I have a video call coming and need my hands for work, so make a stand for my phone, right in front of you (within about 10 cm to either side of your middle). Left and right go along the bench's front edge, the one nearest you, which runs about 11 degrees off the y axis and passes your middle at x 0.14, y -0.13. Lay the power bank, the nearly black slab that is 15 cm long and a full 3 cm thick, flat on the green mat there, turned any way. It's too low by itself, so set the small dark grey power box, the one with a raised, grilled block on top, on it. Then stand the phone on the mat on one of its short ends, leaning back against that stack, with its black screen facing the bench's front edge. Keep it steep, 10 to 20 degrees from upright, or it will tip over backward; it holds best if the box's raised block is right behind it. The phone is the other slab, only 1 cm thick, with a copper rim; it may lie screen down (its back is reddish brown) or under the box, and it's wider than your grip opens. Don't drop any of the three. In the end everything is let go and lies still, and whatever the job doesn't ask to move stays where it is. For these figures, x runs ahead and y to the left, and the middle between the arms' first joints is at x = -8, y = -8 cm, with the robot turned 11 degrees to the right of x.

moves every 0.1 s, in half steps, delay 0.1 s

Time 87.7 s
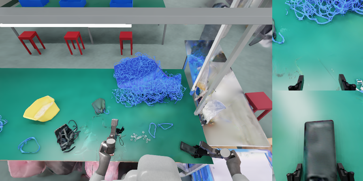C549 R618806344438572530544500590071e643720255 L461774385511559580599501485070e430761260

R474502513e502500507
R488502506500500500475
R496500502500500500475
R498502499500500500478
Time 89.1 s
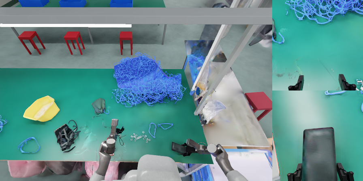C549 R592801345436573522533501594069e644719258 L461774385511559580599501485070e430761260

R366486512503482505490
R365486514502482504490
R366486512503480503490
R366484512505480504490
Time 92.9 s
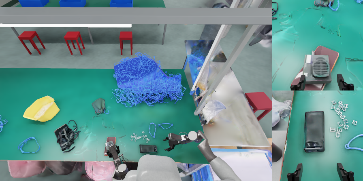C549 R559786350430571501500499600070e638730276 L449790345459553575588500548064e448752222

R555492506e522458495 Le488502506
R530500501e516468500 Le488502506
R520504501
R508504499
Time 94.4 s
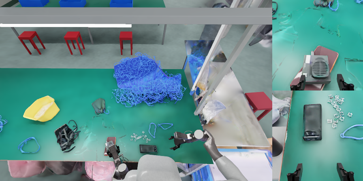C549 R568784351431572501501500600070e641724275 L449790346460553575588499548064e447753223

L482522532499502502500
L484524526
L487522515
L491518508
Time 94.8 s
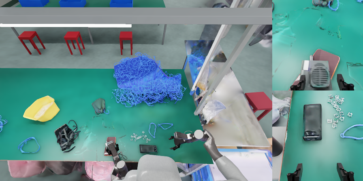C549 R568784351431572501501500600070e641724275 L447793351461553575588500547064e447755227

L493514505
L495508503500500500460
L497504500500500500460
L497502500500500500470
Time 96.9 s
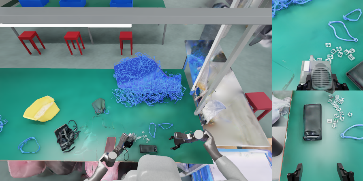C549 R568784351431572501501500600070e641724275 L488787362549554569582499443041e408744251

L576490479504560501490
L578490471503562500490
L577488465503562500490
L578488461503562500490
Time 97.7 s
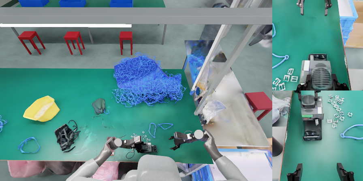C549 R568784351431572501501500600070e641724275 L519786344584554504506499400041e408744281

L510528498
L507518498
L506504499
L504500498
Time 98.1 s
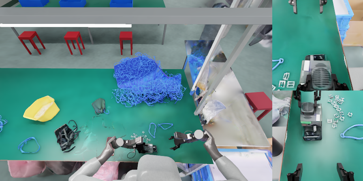C549 R568784351431572501501500600070e641724275 L523791344585553499499500400041e411746284

L504496498
L506496499
L506496499
L506496499
L503498500
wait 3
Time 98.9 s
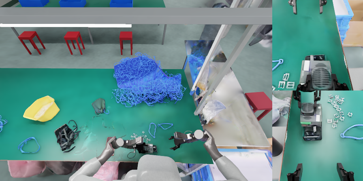C549 R568784351431572501501500600070e641724275 L523791344585553499499500400041e411746284

L500502500
L500504500
L500504500500500500524
L500504500500500500524
L498504499500500503519
L497504500
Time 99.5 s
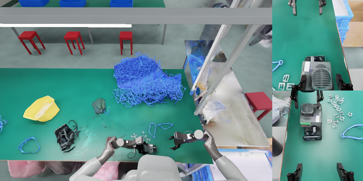C549 R568784351431572501501500600070e641724275 L523791343585552499498500400060e411746284

L497504500
L497502500
hold
L497484500
L497466500
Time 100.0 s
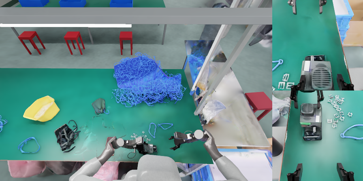C549 R568784351431572501501500600070e641724275 L523791343585553499498500400063e411746283

L461458522501476498500
L425462542500454500500
L402484541497446503500
L399492539497444503500
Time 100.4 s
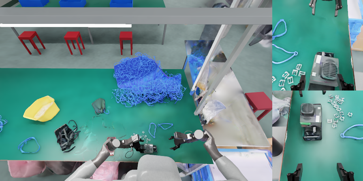C549 R568784351431572501501500600070e641724275 L514784349583553517520500402063e405741276

L394504535497442503460
L397508532497442503460
L397516525497442503460
L398522520496442502469
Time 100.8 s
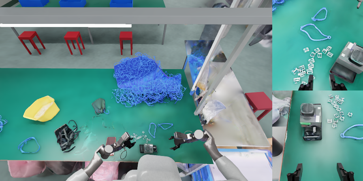C549 R568784351431572501501500600070e641724275 L495783358571554546555499416032e399734263

L399530513496442502480
L399534513497440500495
L401540507497442500500
L400544506497442500500
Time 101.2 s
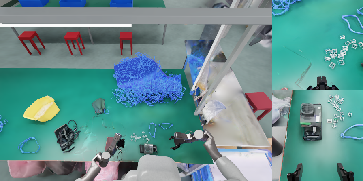C549 R568784351431572501501500600070e641724275 L471790363540556572587500451000e401734250

L409544504497446500500
L419544501497452500500
L440532500498464499500
L456524500498474499500
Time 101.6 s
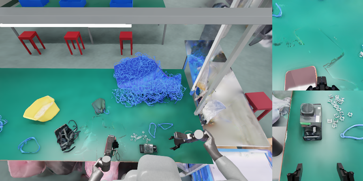C549 R568784351431572501501500600070e641724275 L453798364512557581599500485000e408740242

L479512501500488500500
L492504501
hold
hold
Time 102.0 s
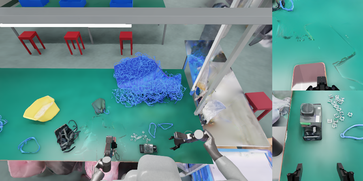C549 R568784351431572501501500600070e641724275 L449800364506557582600500493000e411743240

hold
L514502509
L530506517
L549514525501498498500
L557520528
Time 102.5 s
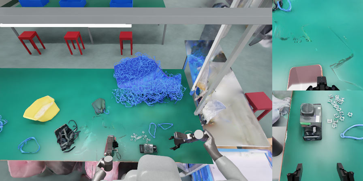C549 R568784351431572501501500600070e641724275 L453801366505557582600501494000e414746242

L539534519
L511542509
L483530502497498500500
L472510500497494500500
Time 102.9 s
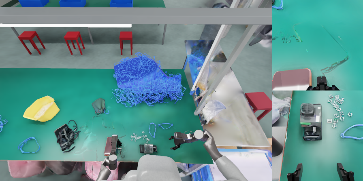C549 R568784351431572501501500600070e641724275 L458807369505557582600500494000e419752245

L453498500500478500500
L439500496500466500500
L435504488500458500500
L436504484500456500500
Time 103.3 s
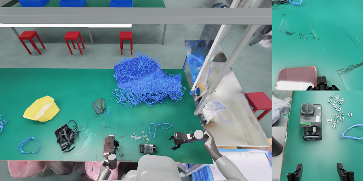C549 R568784351431572501501500600070e641724275 L448807369491557582599500511000e422753244

L439506476498458499500
L437506469497460500500
L441506462497462500500
L446506459498466499500
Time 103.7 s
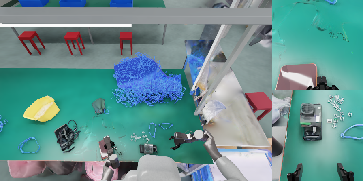C549 R568784351431572501501500600070e641724275 L436807365468557576592500539000e432757241

L450506454498468499500
L451506450497470500500
L461506450497476500500
L470502455500482500500
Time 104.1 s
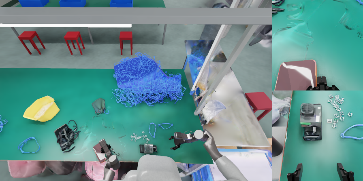C549 R568784351431572501501500600070e641724275 L426808356453557567582500558000e437758237

L477502465500488500500
L482504472497490500500
L490502484
L498502493
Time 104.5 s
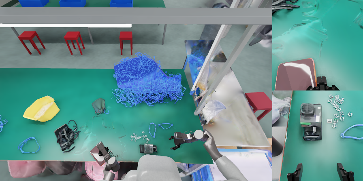C549 R568784351431572501501500600070e641724275 L422808351447557563577500564000e439757233

L498502496
L500502497
L500502497
L500502497
hold
L498502490500494500500
L497500482500490500500
L496502476500486500500
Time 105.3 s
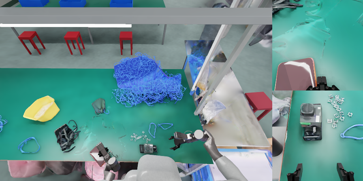C549 R568784351431572501501500600070e641724275 L422808349445557561574500567000e441757233

L499502473500482500500
L502502478501486498500e542506493
L503502487501490498500e539506493
L504484495
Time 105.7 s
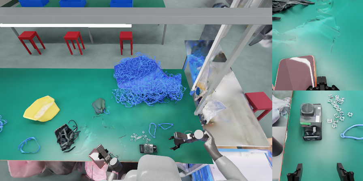C549 R568784351431572501501500600070e641724275 L421808344439557555567500574000e446758232

L506464505
L492448494499516520500
L479444475497530539500
L474462456493536546539e435436434
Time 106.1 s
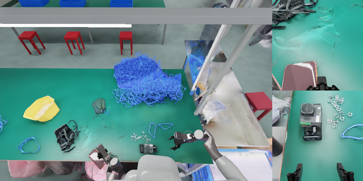C549 R568784351431572501501500600070e641724275 L419800343436552557570508571000e445756229

L473472454492538548539e435426437
L468482448489538548530
L465484451491538549510
L468490451491538549500
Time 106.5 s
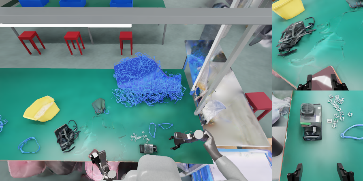C549 R568784351431572501501500600070e641724275 L413793334439532572578537550038e431742218

L470496452491538549500
L470504455490538551500
L469510456490536551500
L470522458491536549500e471468504
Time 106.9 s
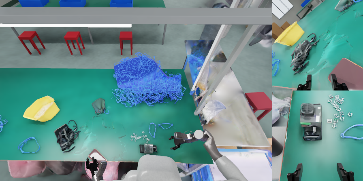C549 R568784351431572501501500600070e641724275 L407791325451516586570566528038e418728216

L472530462492538551500e482484506
L475552464492536551500
L480566468494534549500
L507566469494534549500
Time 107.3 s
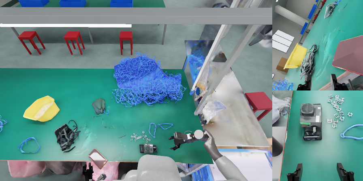C549 R568784351431572501501500600070e641724275 L403798318472505596545589509038e414726218

L528560469495536550500e521548515
L567542465498532547500e534536497
L590524460500524544500
L591506489502518530500
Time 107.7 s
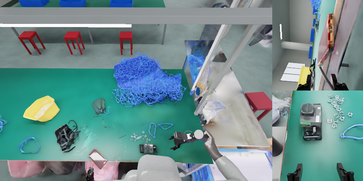C549 R568784351431572501501500600070e641724275 L410807312493501600516599500038e417733221

L573500518502510517500
L541494544502506507500e517512495
L517496552e513514500
L497494544
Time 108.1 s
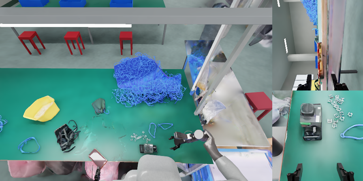C549 R568784351431572501501500600070e641724275 L424808314502501600500600499038e420735220

L502494535
L503498518
L502498510
L501498506
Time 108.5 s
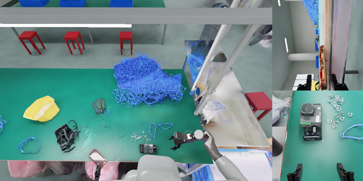C549 R568784351431572501501500600070e641724275 L424807319502500600500600500038e421737221

L502500504
hold
hold
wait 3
L500500500500500500462
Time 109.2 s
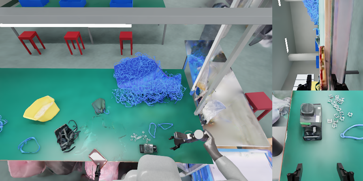C549 R568784351431572501501500600070e641724275 L424807320502500600500600500038e421737221

L500500500500500500462
L500500500500500500475
L500498500500500500491
L500498500500500500490
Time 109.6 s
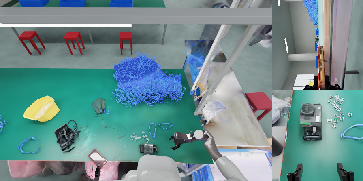C549 R568784351431572501501500600070e641724275 L424808320502500600500600500011e420736221

L500498500500500500490
L499480507
L501462514
L518448548497498497490
L534448579492496494490
L549446602489494488490
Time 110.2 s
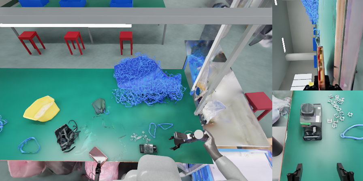C549 R568784351431572501501500600070e641724275 L427802326501504600501600496011e418733220

L556452608486494489490
L561448612484498485490
L561444615480500481490
L559434605472506474490
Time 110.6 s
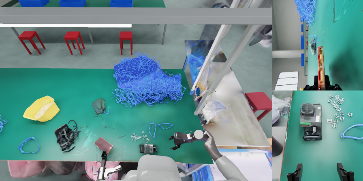C549 R568784351431572501501500600070e641724275 L435796344497516599509598484011e416733222

L556424600466510469490
L544420569463516467490
L533418545463520467490
L534434512463526470490
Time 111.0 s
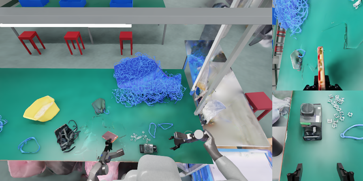C549 R568784351431572501501500600070e641724275 L447785362513547587531582452011e407732232

L541444494462526471490
L551458475459526471490
L559460468462528471490
L568470458460528470490
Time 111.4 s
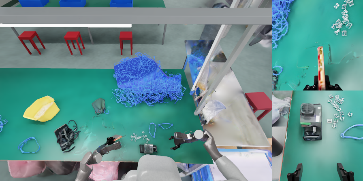C549 R568784351431572501501500600070e641724275 L458777358541565564535553423011e399725240

L570476452459528471490
L578484442457530473490e470474566
L585488437457530473490e471472574
L590496437459530474490
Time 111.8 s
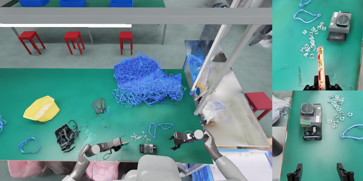C549 R568784351431572501501500600070e641724275 L474773345567568531525518405011e395723251

L595498441461528476490
L600502463470522480490
L604500487479516485490
L607498505485510487490
